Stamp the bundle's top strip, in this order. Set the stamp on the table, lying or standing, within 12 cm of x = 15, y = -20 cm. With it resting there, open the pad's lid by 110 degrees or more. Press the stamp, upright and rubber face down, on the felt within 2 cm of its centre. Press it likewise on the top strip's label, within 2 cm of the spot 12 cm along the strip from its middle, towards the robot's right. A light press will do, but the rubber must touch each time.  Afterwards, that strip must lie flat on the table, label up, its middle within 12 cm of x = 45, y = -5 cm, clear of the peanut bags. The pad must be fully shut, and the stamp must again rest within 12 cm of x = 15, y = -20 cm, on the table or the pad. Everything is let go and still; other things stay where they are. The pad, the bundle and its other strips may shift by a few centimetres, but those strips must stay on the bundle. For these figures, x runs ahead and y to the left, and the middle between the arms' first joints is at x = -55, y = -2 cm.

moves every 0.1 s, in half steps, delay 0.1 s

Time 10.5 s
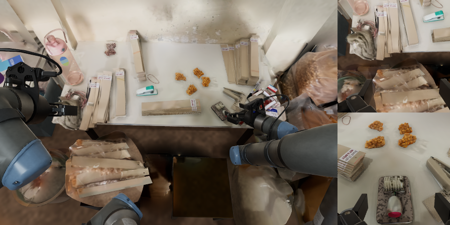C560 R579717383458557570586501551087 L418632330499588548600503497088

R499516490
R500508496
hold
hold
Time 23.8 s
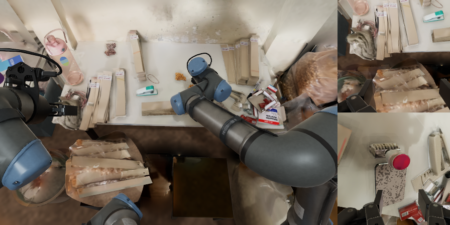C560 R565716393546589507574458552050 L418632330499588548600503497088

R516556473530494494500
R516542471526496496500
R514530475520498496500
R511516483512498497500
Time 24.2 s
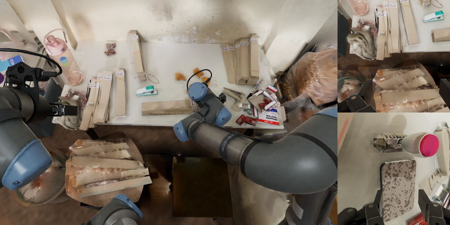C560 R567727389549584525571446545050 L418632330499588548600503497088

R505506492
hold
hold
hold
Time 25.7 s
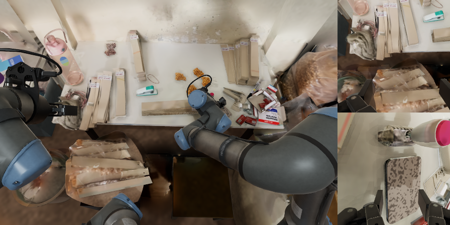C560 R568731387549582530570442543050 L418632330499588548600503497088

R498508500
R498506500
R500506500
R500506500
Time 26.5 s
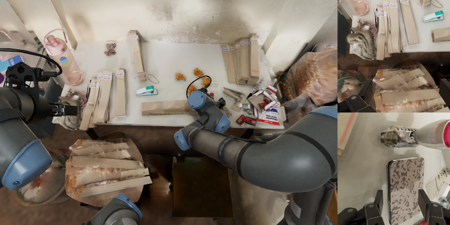C560 R568732387549582530570442543050 L418632330499588548600503497088

R500506500
R500506500
R500506500
R502506500
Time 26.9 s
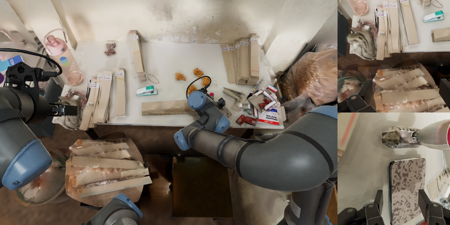C560 R568733387549582530570442543050 L418632330499588548600503497088

R502506500
R502506500
R502506498
R500500500
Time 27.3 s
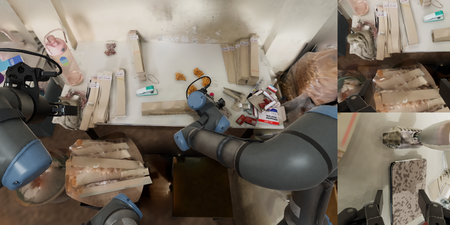C560 R568734387549582530570442543050 L418632330499588548600503497088

hold
R500498500
hold
hold
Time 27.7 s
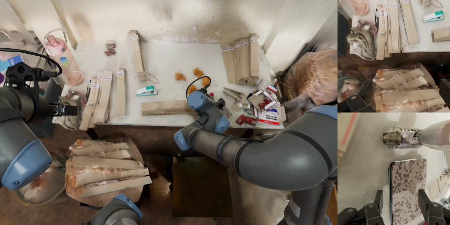C560 R568734387549582530569442543050 L418632330499588548600503497088

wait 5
R504500502
R506500504
R513500509
R517500513
R517494507
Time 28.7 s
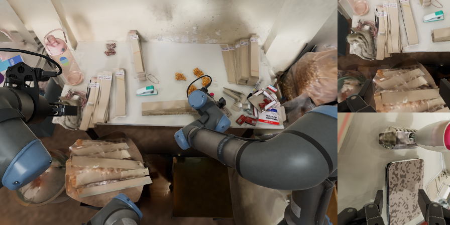C560 R569733388549582530570442543050 L418632330499588548600503497088

R510488499
R506476498
R506470502
R508464505
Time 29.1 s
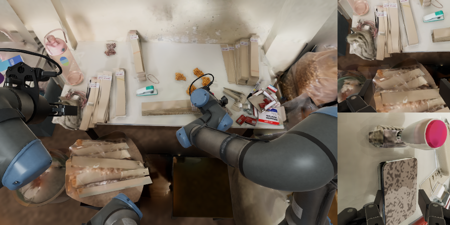C560 R571730389549582530570442543050 L418632330499588548600503497088

R511464507
R517466509
R519468511
R525470514
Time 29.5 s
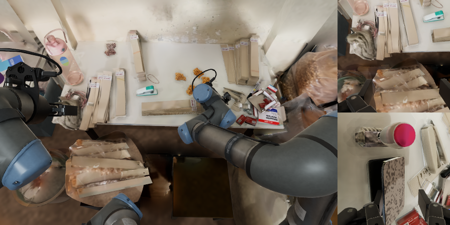C560 R573725390549582530570442543050 L418632330499588548600503497088

R527472516
R529478518
R525482516
R523488514
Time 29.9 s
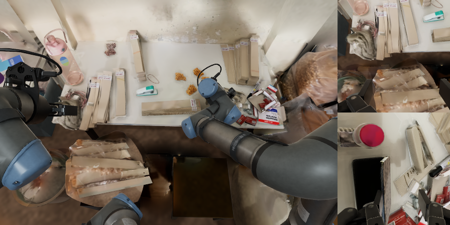C560 R578719393549582530570442543050 L418632330499588548600503497088

R525490514
R527492516
R525494516
R525498516
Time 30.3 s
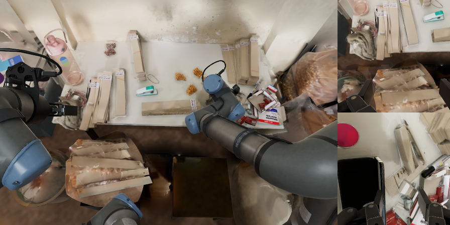C560 R583717396549582530570442543050 L418632330499588548600503497088

R527502516
R525502514
R523504514
R523506514
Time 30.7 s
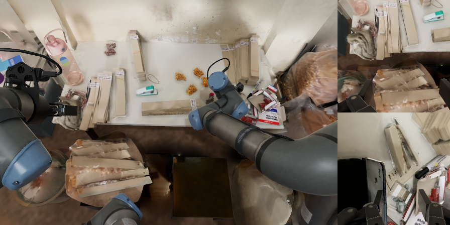C560 R587717398549582530570442543050 L418632330499588548600503497088

R519506511
R519508511
R519510513
R523514514
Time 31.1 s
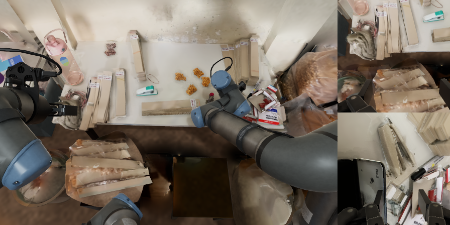C560 R591717400549582530570442543050 L418632330499588548600503497088

R519514513
R511508507
R504504502
R489486493
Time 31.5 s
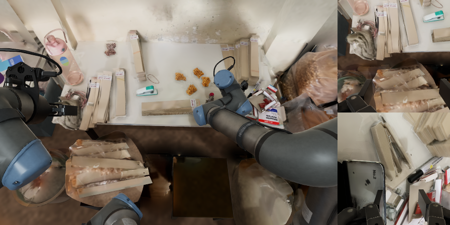C560 R594719402549582530570442543050 L418632330499588548600503497088

R481470487
R469464482499498516500
R466470481496496530500
R464476479495494541500
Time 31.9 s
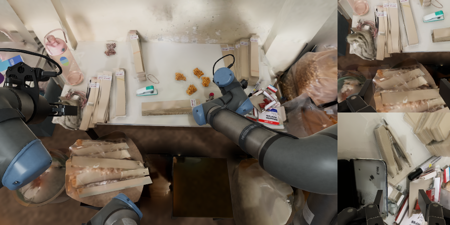C560 R590714400545584530572446543050 L418632330499588548600503497088

R464476479493494541500
R464476479493494541500
R464474479493496541500
R464472481493496541500
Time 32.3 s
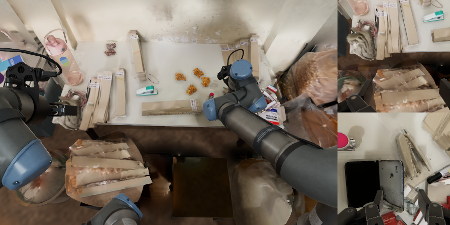C560 R584710397523593528581466548050 L418632330499588548600503497088

R464472481493496541500
R464472481495494541500
R464472479495494541500
R479484488496496526500
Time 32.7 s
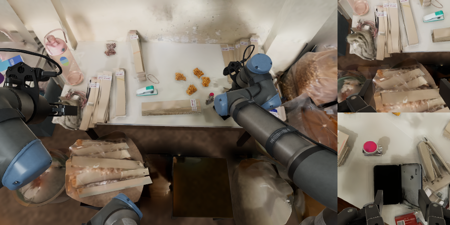C560 R577704393494597524586493551050 L418632330499588548600503497088

R492494495497498510500
hold
hold
hold
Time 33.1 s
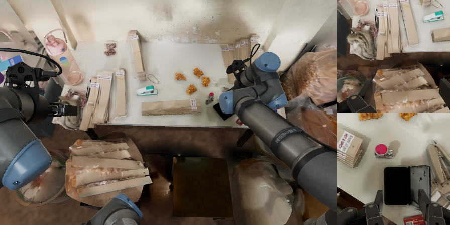C560 R575703392486597522585500552050 L418632330499588548600503497088

hold
R489508509502500502500
R466522529510500505500
R436536551517500509500
R417548561521500512500
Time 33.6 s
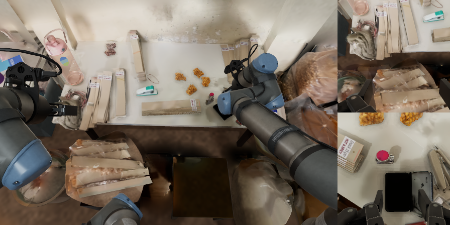C560 R571705395485595526585500552050 L418632330499588548600503497088

R418544555519500513500
R441532537513500511500
R471516514504500504500
R494506502
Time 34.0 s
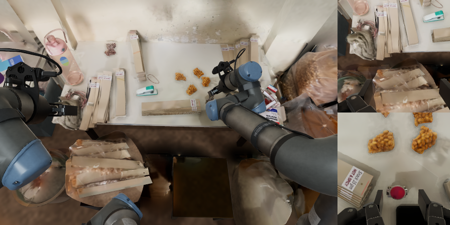C560 R559711404478591536585500552050 L418632330499588548600503497088

hold
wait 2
R498512502
R498524502
R496532504
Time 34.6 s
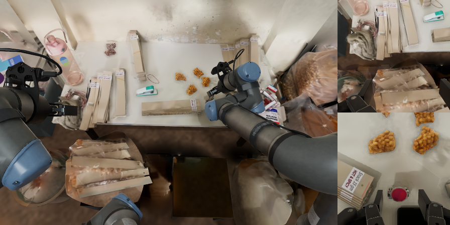C560 R558713404478591536585500552050 L418632330499588548600503497088

R498534502
R496530502500500500495
R498528502500500500495
R498524500500500500495
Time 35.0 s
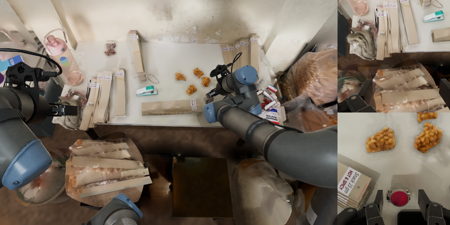C560 R558717405478591536585500552049 L418632330499588548600503497088

R500522500
R500516498
R500510498
R500506498500500500460
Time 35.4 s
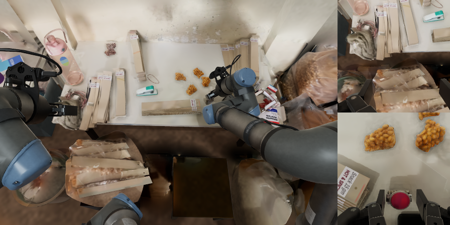C560 R557721405478591536585500552045 L418632330499588548600503497088

R500504498500500500460
R500504500500500500460
R500504498500500500471
R500504498500500500471
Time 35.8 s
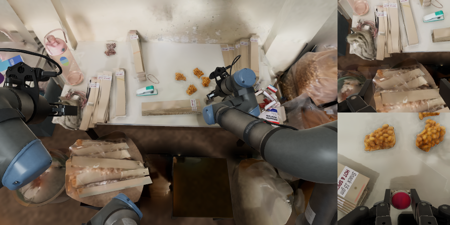C560 R557721405478591536585500552028 L418632330499588548600503497088

R500504498500500500471
R500494498
R500484498
R507462491
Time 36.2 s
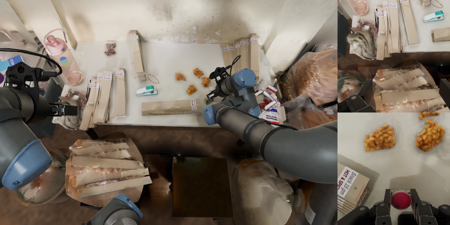C560 R557721405478591536585500552028 L418632330499588548600503497088

R515444489
R513456491
R508482495
hold
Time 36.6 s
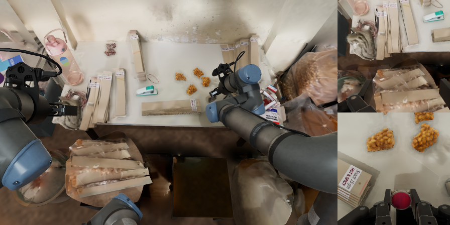C560 R559714404478591536585500552028 L418632330499588548600503497088

hold
R532506477500506500490
R589518431500514500490
R611522411500518500490
R574514442500510500490
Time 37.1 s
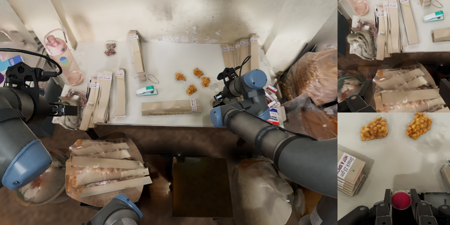C560 R568716396480591537588500548028 L418632330499588548600503497088

R521502484
hold
hold
hold
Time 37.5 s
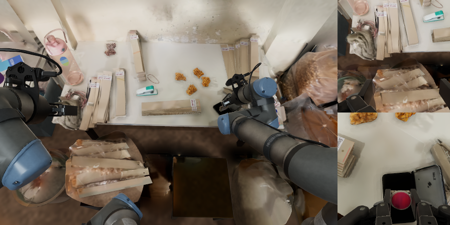C560 R574717392481591538589500546028 L418632330499588548600503497088

R500500500
R500502500
R500504500
R500506500
R500508500
R502508498
R502506498
R500506498
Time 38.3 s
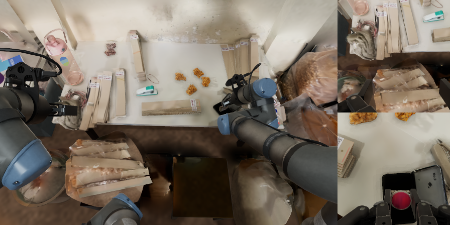C560 R574718392481591538589500546028 L418632330499588548600503497088

R500506500
R500508500
R502508498
R500500500
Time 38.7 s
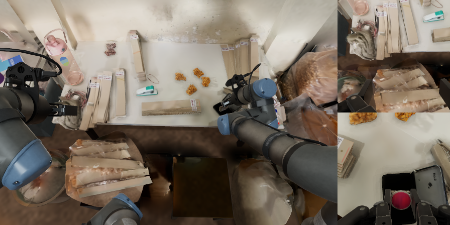C560 R574718392481591538589500546028 L418632330499588548600503497088

hold
R500498500
hold
hold
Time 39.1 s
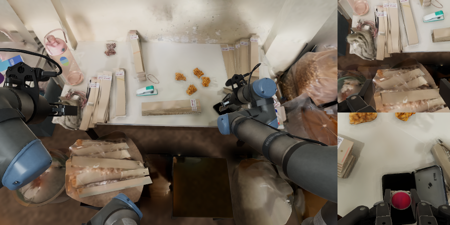C560 R574718392481591537589500546028 L418632330499588548600503497088

hold
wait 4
R498488500
R494476500
R480460504
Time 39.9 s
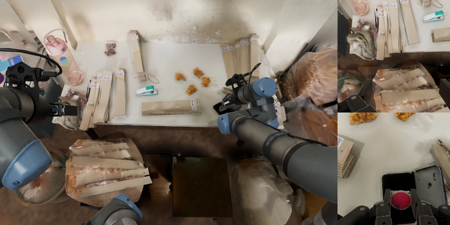C560 R574717392481591537589500546028 L418632330499588548600503497088

R466456507
R456452507
R454452508
R470468504
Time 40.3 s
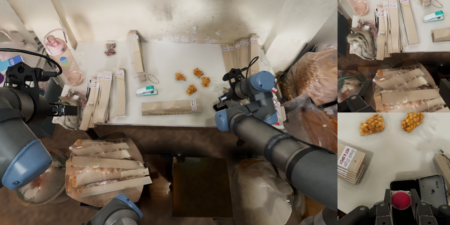C560 R568709393481591537589500546028 L418632330499588548600503497088

R486486503
hold
hold
R482504505500502500490
R437510515500510500490
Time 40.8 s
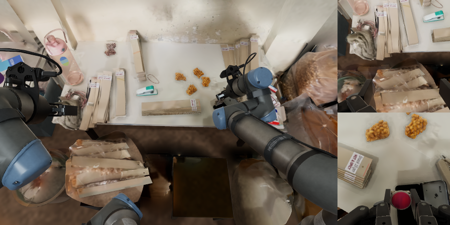C560 R565706394481591538589500545028 L418632330499588548600503497088

R379520524500516500490
R341526525500522500490
R343526518500520500490
R386518509500516500490
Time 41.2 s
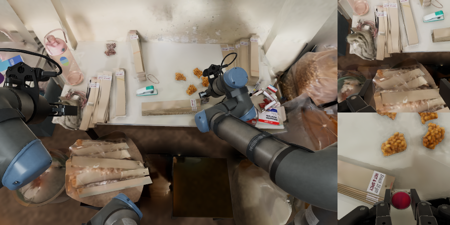C560 R548708397484591539593500538028 L418632330499588548600503497088

R446510502500506500490
R486506501
R500504500
hold
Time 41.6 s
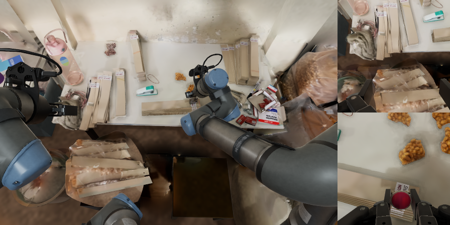C560 R533710398487591540595500532028 L418632330499588548600503497088

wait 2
R500504500
R500506500
R500506500
R500506500
R500506500
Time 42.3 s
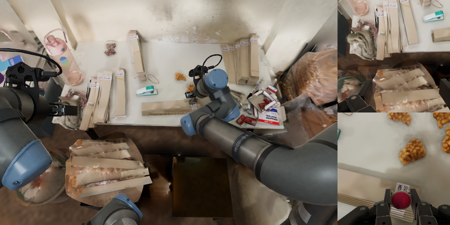C560 R533711398487591540595500532028 L418632330499588548600503497088

R500506500
R502504500
R502504500
R500506500
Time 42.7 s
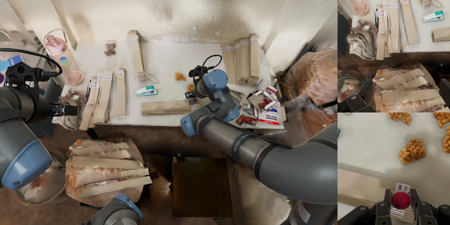C560 R533711398487591540595500532028 L418632330499588548600503497088

R500508498
R500500500
hold
R500498500
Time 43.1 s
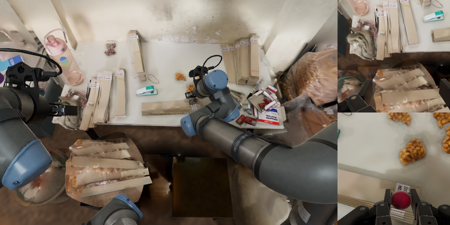C560 R533712399487590541595500532028 L418632330499588548600503497088

hold
hold
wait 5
R504486502
R508474503
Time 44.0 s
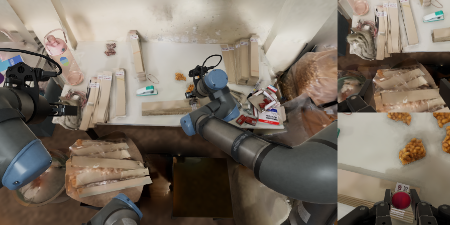C560 R533711398487591540595500532028 L418632330499588548600503497088

R531458512
R552452518
R572446522
R574446524
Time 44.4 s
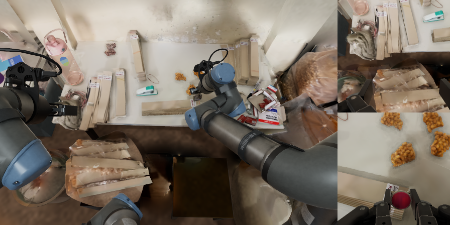C560 R540704401487591540595500532028 L418632330499588548600503497088

R549464516
R521484508
hold
hold
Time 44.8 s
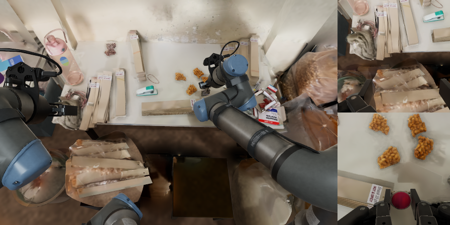C560 R548699403487591540595500532028 L418632330499588548600503497088

R504514502500496500490
R517546507500486500490
R535588513498476500490
R547612514498468500490
R549608510500470500490
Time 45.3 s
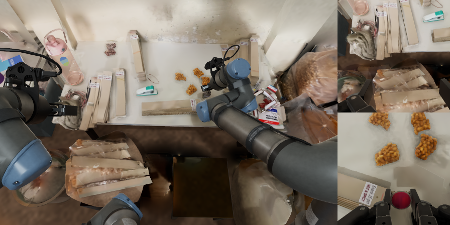C560 R551708405483591538591500541028 L418632330499588548600503497088

R536578503500478500490
R518540499500490500490
R504512500
R500504500
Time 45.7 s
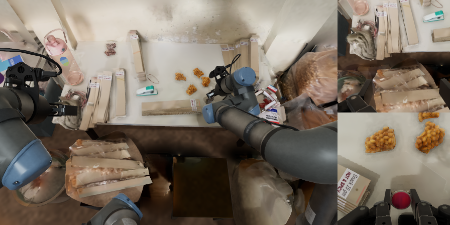C560 R557720406478591536585500552028 L418632330499588548600503497088

hold
hold
R500506500
R500510500
R500510500
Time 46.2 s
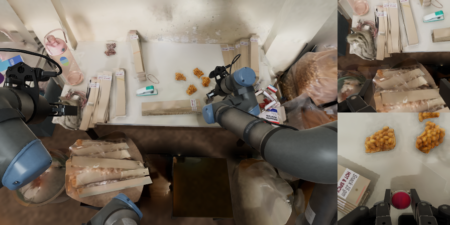C560 R557720406478591536585500552028 L418632330499588548600503497088

R502508498
R502504498500500500521
R502504498500500500521
R502504498498500500521
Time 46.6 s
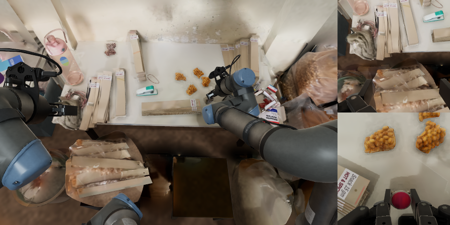C560 R557721406478590537585500552028 L418632330499588548600503497088

R502502500498500500515
R500488500
R500474500
R500448500
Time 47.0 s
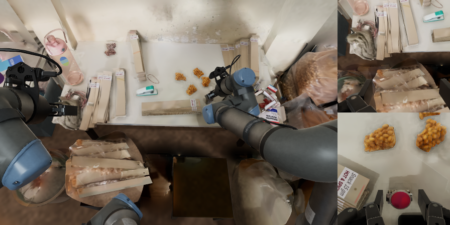C560 R557721405478591535585500552049 L418632330499588548600503497088

R498430502
R524428500488500501475
R548440498476500502475
R568446497466500505460
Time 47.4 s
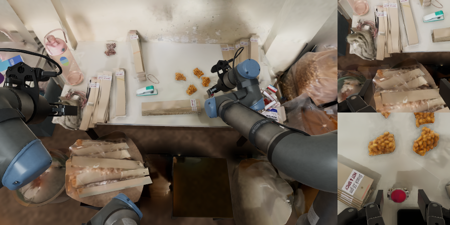C560 R559711405478592531585503552041 L418632330499588548600503497088

R566446497466500505467
R544464499480500504475
R518486501492500503488
hold
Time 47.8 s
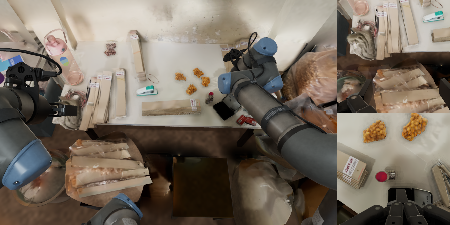C560 R570702405476596515585514551000 L418632330499588548600503497088

hold
hold
R552534504
R653598502
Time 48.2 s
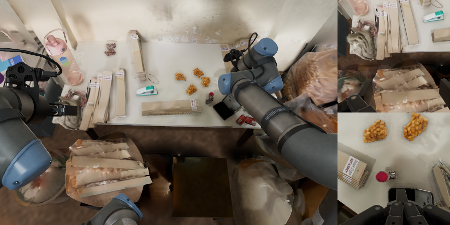C560 R570703405475596515585514551000 L418632330499588548600503497088

R692624495
R626582490
R536524495
hold
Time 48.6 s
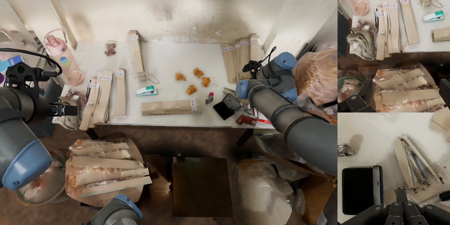C560 R595719404475596515585514551000 L418632330499588548600503497088

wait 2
R498512500
R496524502500498500500
R496522502
R496522500
R498524498
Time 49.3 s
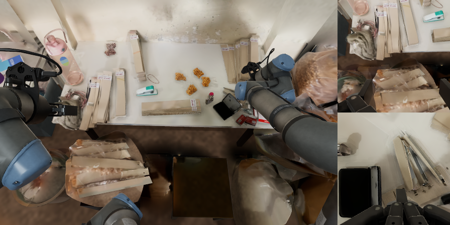C560 R595722405475596515585514551000 L418632330499588548600503497088

R498522498
R496520498
R494520496
R485514491
